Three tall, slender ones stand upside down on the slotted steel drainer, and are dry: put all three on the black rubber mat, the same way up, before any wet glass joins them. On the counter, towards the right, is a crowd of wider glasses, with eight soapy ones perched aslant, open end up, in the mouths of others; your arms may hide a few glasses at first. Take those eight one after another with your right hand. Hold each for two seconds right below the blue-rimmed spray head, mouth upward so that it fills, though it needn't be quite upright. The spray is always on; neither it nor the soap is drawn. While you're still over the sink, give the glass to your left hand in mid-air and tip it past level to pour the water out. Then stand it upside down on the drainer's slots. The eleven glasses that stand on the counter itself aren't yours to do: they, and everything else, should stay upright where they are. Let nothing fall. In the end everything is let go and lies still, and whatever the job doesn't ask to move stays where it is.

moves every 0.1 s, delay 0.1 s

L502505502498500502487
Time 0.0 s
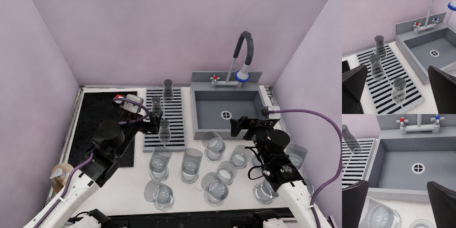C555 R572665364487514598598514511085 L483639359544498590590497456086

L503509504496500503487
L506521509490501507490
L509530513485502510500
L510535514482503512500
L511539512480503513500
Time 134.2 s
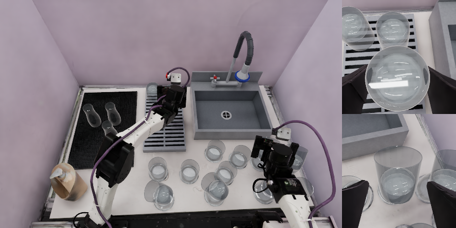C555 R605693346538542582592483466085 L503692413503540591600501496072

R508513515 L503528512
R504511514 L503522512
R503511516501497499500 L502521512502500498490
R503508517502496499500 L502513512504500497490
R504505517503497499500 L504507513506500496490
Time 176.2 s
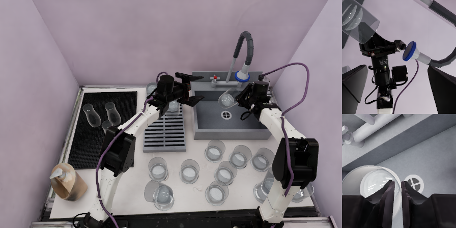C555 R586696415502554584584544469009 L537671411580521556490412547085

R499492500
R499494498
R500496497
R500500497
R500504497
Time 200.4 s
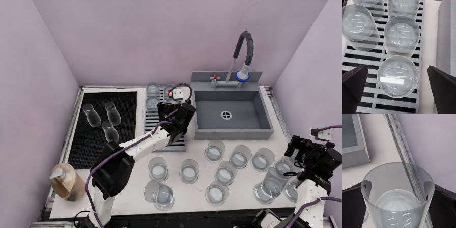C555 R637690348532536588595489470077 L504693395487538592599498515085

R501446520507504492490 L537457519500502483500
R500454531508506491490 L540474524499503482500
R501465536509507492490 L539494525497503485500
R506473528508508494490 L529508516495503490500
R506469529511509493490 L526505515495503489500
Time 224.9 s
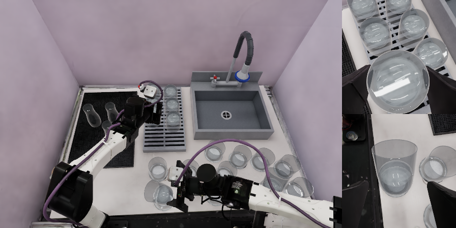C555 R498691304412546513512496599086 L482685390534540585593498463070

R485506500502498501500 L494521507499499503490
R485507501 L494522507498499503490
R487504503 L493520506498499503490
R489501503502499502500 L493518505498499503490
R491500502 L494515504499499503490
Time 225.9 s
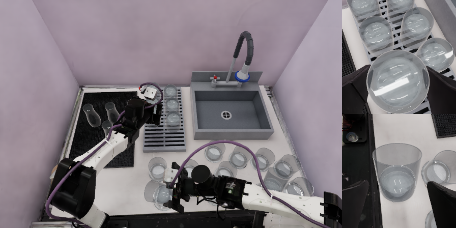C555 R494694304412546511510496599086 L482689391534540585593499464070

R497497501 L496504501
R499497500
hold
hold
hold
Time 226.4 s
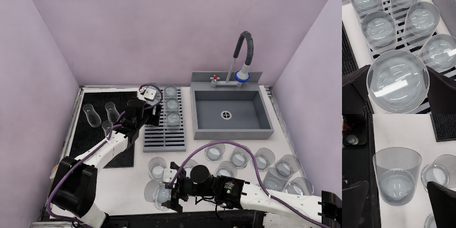C555 R493693304411544511510495599086 L480692392532541585593501464070

R501501501
R501501501
R501501500
R501501500
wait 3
R499502500 L501502502
R497503500 L501506505501500499490
R490508501 L501517510502500498490
R485512501 L501528514502500497490
R486510502 L500527511
R484509502 L501527509
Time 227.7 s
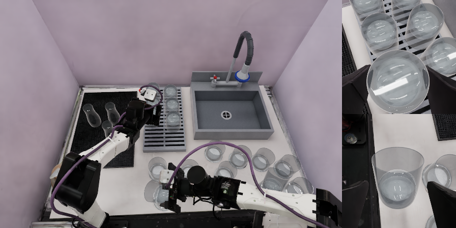C555 R491696304412547510509495599086 L480696395531539586594501465070

R483505503501501504500 L503518508502501497490
R481505503501501504500 L505513509504502496490
R484505503500501503500 L504513507503502496490
R486503503500501503500 L503514504502502497490
R487501502500501504500 L503512502501502497490
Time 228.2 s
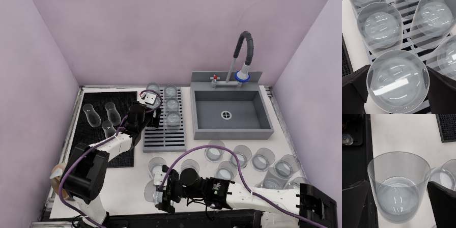C555 R487701304412547511509494599086 L479705398531538587594500466070

R487500502500501504500 L504509501501502497490
R487502501499501503500 L505508500501502498490
R489502502 L504509500
R489502501 L504510499
R490502501498501502500 L503511498
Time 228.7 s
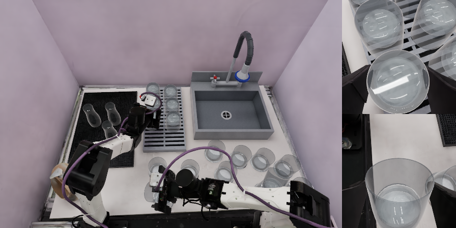C555 R483703304412546511509494599086 L480708399531536588594500466070

R492500501498501502500 L503509498
R493499501498501502500 L503506497
R495498500498501502500 L503504498
R496498500498501502500 L503504497
R497499500 L503504497
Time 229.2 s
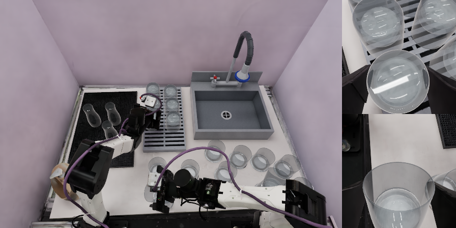C555 R482703305412545511509493599086 L480709399531536588594500466070

R497499500 L503505497
R497499500 L503504497
R498499500 L503504498
L502504498
L501504498
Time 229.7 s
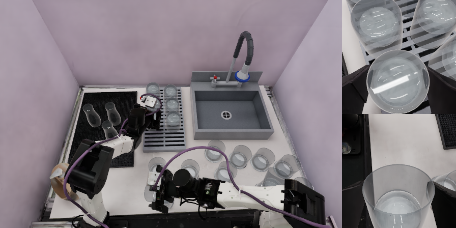C555 R481703305411545511510495599086 L480709399533535588594500465070

L501504498
L500504498
L500504498
L500504498
L500504498
L500504498
L500504498
L500504499
R501500500501500500460 L500504498498500500516
R500500500501500500460 L500504499498500500516
R501501500500500500460 L500503499498500500515
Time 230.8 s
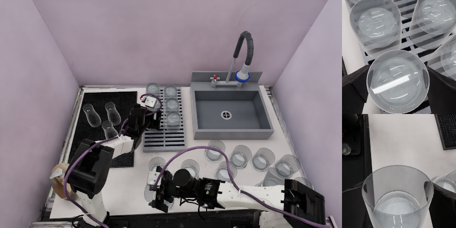C555 R481703305411544511510495599077 L481709399533535588594499465077

R501501500500500500460 L499503499
R501501500500500500460 L498503499
R501501500 L498503499
L498503499
L498502500
L498502500
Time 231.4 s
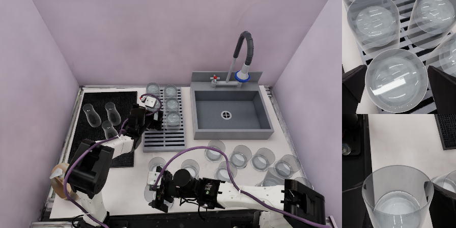C555 R481703305411544511510495599077 L481710398534536587593498465085

R500495500501500502490 L499493501501500500500
R499489500501500503490 L500485502503500500500
R499473500503500507490 L498465498504500499500
R499457500504500511490 L497445495505500499500
R501440499505500513490 L496427489505500497500
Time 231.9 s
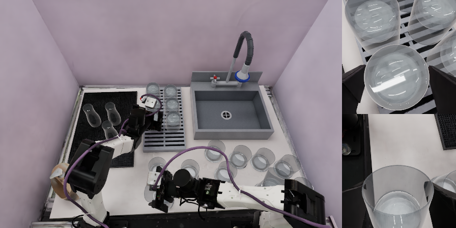C555 R481702305411544511510495599077 L480711397533539586594498465085

R503426498505500514490 L497412487505500495500
R502438499504500511490 L498429491505500495500
R501439504503501509490 L507448496501499490500
R502443509502503507490 L515467500496499485500
R505452523501507506490 L522478504492499482500
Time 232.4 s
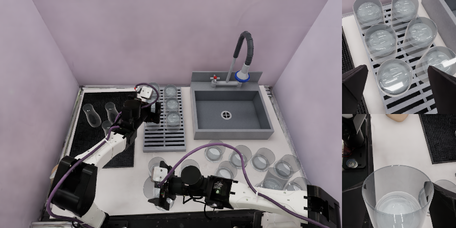C555 R482686305407535513511492599077 L480688395535533588594494465085

R507454535501511509490 L528477508492500479500
R508459541500513511490 L528483509493500480500
R510466546500514511490 L529488507492501481500
R510467546501515512490 L529488505493501481500
R509466549502515513490 L530484506493501481500
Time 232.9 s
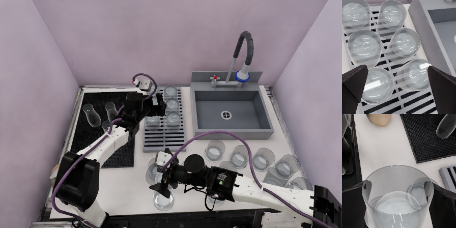C555 R485680316409533524523494597077 L486684398539534586591472470085

R505467538503512513490 L524482505496501485500
R506469539503512513490 L524481506496501485500
R509472542503512512490 L525482505496501484500
R513475549502514512490 L528481506495501482500
R510477540502511511490 L523483504496501486500
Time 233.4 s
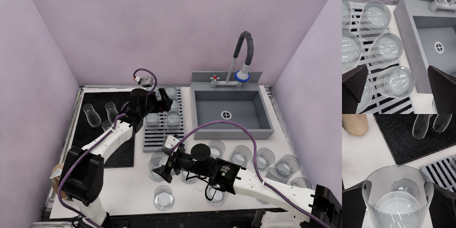C555 R489677330412528538538497592077 L494682400544533584585455473085

R511477538503511511490 L523483504495501485500
R513477537504511511490 L524481505495501485500
R518477544504513512490 L527480507495501483500
R516479537504511510490 L524483505496502486500
R518481536503511510490 L523484503495502487500
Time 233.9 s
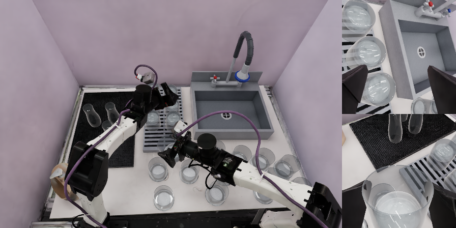C555 R495676344417523551552499585077 L501680403548532581577440478085

R520483534503511510490 L524482504495502486500
R525483540504513511490 L526479505495502485500
R521485534504511509490 L523481503496502487500
R522486532504511509490 L523484502495502487500
R523486531504511509490 L523484502495502487500
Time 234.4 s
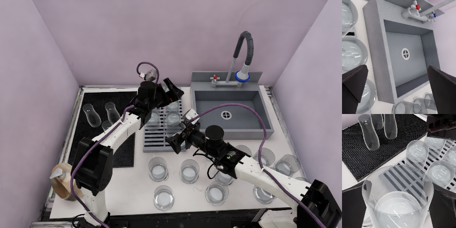C555 R503675357424518563564502577077 L507678405553531579568429483085

R530485537504513510490 L526482504494502485500
R525485531504511509490 L522483502496502488500
R527485530504511509490 L522483502495502487500
R528485528505511509490 L522483502494502487500
R534485532505512510490 L525481503493502485500
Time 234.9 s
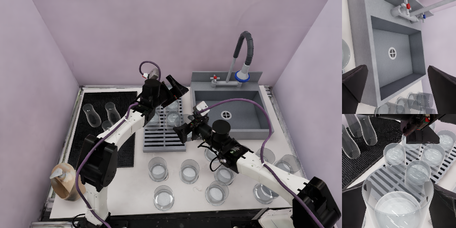C555 R513674367433514573574505567077 L513677407557530576558419489085

R528486527505510508490 L521483501495502488500
R530485526506510508490 L522485499494502487500
R531484524506510508490 L522484500493502487500
R537484528507512509490 L525481502492502485500
R531485524506510508490 L521483501494502488500
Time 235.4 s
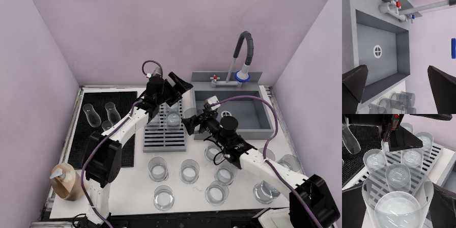C555 R523674377442510581581508557077 L519675409561529574546411497085

R533485523506511508490 L520485499493502487500
R534485521507511508490 L520485498492502487500
R541483523507512509490 L523484500491502485500
R535484520507511508490 L520484499493502488500
R536484520507511508490 L518487498493502487500
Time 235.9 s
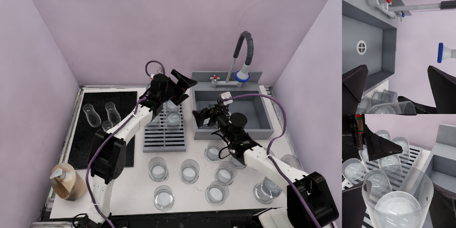C555 R536674385453506588588511546077 L525673410565528571533406506085

R536483519508511508490 L517488497492502487500
R543483522509513508490 L517487499491503485500
R536484518508511507490 L515486500494503488500
R535486521508512507490 L515487499493503487500
R532488524508513507490 L514487498492503486500
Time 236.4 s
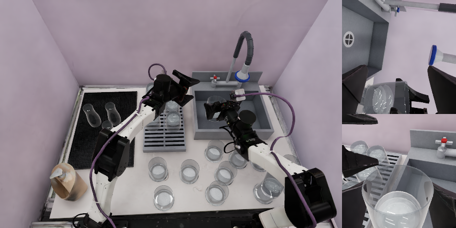C555 R550673392466501594593515533077 L529674411568528567522404518085

R536489530509514508490 L514487499491503485500
R540490535509516508490 L515487499491503484500
R541484539511517508490 L514486500491503484500
R538476540514517509490 L514484500491502483500
R527466530515513508490 L512481500495502486500
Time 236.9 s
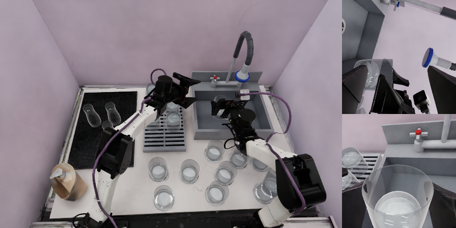C555 R561683402481504598597519518077 L532677411573529562509406534085

R527466526515512508490 L511480500496502487500
R526466522515511507490 L510479499497503488500
R527467523515511507490 L510479500498503489500
R527471522514510506490 L509481499499503490500
R524472518513509506490 L509483499499502491500
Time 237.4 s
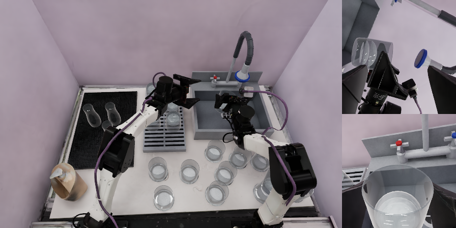C555 R568685411494499600597522506077 L534677411576528559499410544085

R520470515513508505490 L508483499500502492500
R517467513513507505490 L508483499501502492500
R516467511513506505490 L507483499502502493500
R516468511513506505490 L507483499502502493500
R516469511513506505490 L507483499502502494500
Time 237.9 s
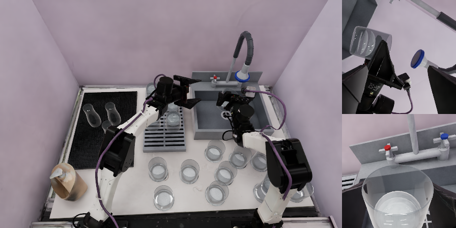C555 R572686415501497600597524500077 L535677412577527558494413548085

R516471511512505504490 L507483499502502494500
R514470509512504504490 L506484499503502495500
R512468507511503504490 L506483499504502495500
R510467506511503503490 L506482499504502496500
R508466505511502503490 L506482499505502496500
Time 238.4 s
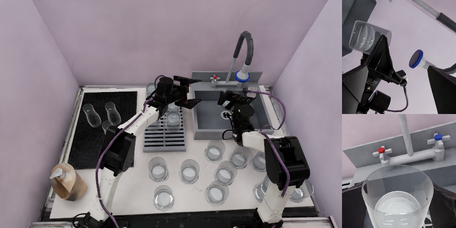C555 R574687416504495600597525497077 L535677412578526557492414550085

R508467505511502503490 L505484499504501497500
R508468505511502503490 L504489499503501498500
R507470504510502503490 L503495499
R505478502507501502490 L502498499
R502489500503501501490
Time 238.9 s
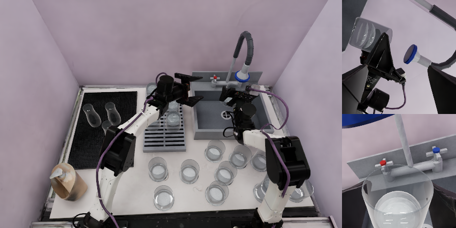C555 R576681418506488599596528498077 L536673412579521557490412547085

R500497499 L499503500
L499503500
L499503500
L499503500
L499503500
L499503500
L499502500
L499503500
L499503500
L499502500
L500502500
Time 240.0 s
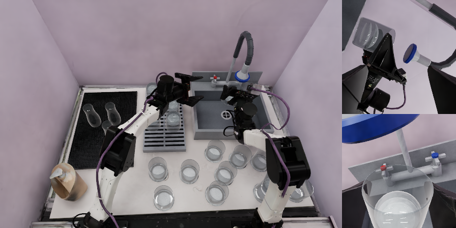C555 R577679418507486599596528497077 L536673412580521557490412547085

L500502500
L500503500
R500497499 L499502500
R500497499 L500503500
R500498500 L500502500
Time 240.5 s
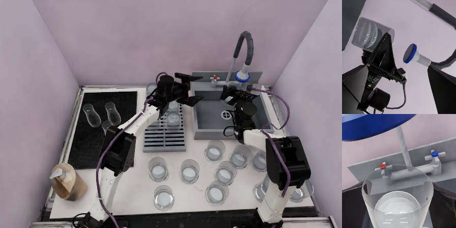C555 R577680418507487599596528497077 L536673412580521557490412547085

L500502500
L499502500
L500502500
L500502500
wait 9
R498500500501501502490
R497499500501502504490
R494496498502504510490
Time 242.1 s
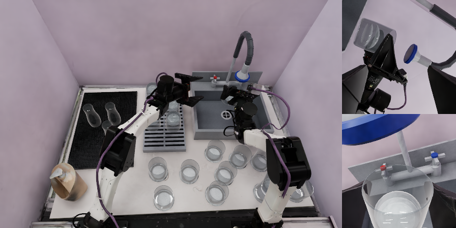C555 R577679418508487599596529497077 L536673411579522557490412547085

R489494497502506515490
R483492496504507520490
R481489494505509523490
R484488493506510525490
R488487492506512527490
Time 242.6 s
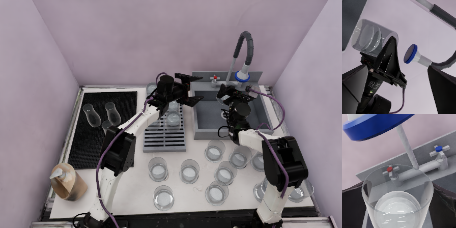C555 R572678417517487598589544490077 L536673411579522557490412547085

R490487490507512527490
R491486488507512527490
R490487486507512527490
R490487485508512526490
R491484483509513526490
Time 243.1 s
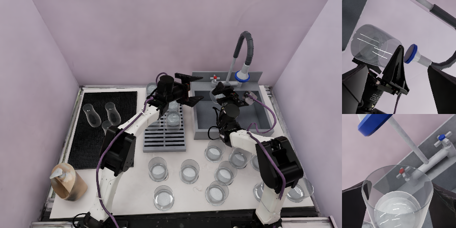C555 R567676413535488593571568482077 L536673411579522557490412547085

R492483481509513526490
R494479479508514526490
R496476477508514525490
R498473476508514523490
R500475475507513522490
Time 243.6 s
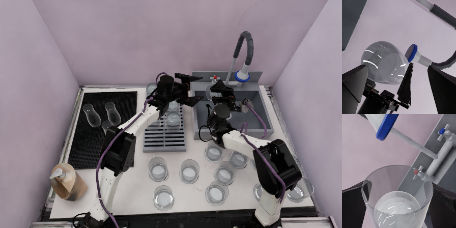C555 R563668407552490584546587482077 L536673411579522557490412547085

R501483479504511517490
R501492484501509512490
R501501491499505507490
R499508496497502503490
R498510498496500500490
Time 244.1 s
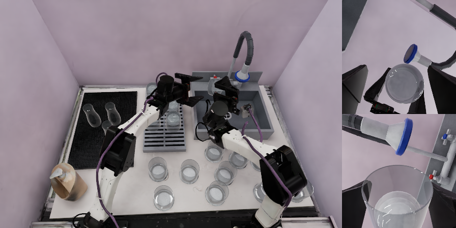C555 R563659400564493576527595486077 L536673411579522557490412547085

R497509499496499499490
R496508499496499499490
R495508500497498499490
R496507500497498499490
R496504500
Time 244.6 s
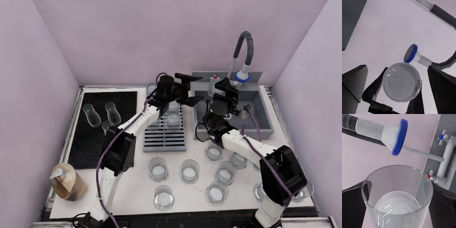C555 R563660400565495576526595484077 L536673411579522557490412547085

R497503500
R498502500
hold
hold
hold
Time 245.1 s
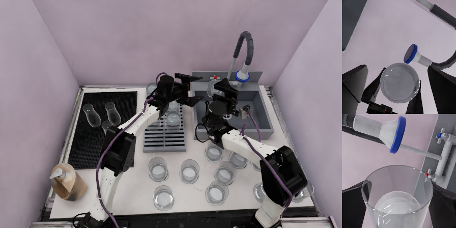C555 R563661400565496576527595483077 L536673411579522557490412547085

L505498497501500499500
L510496495
L520492490502500497500
L526487487504500496500
L527484487504499495500
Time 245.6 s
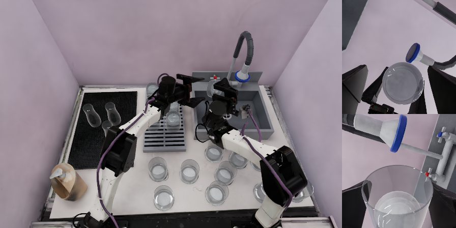C555 R562661400564496577527595483077 L539673410580522556491412547085

L523483490503498495500
L516484496502498496500
R499502500 L515483495502499497500
R499502501 L516482494503500497500
L517480492503501497500
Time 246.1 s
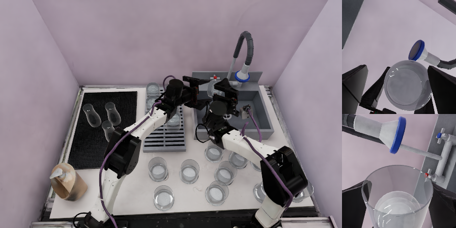C555 R563661400565496576527595483077 L545673407579521558489412546085

L517479490502502497500
R498501501 L518479488501503499500
R498501501 L520479487500504501500
R498501501 L520480486500504501500
R498501501 L517483486501504501500
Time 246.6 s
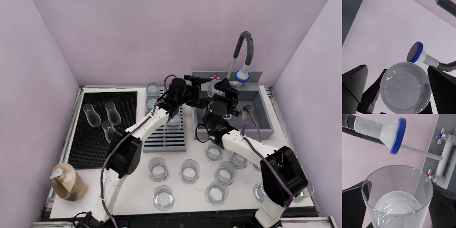C555 R563661400564495576527595484077 L548671407578522559489412547085

L510490490500503500500
L503494496
L503494496
L503493496
L503494497
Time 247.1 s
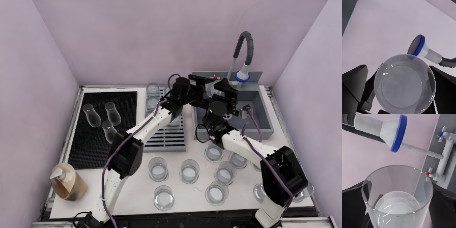C555 R562661400563495577527595484077 L551669405579522557491412547085

L502494497
L502494498
R502501500 L501495500
R502501500 L500496500
R502501500 L500497500
